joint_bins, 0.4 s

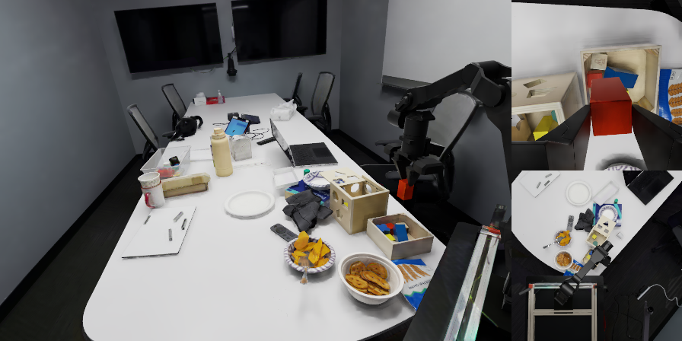R joints -42 116 92 -66 0 87, 288 -254 205, 0 1 -100, -78 63 0, 27. Camera 83 550 602, 67 -62 -41, -71 -70 -10

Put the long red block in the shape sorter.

129 130 136 121 128 129 61
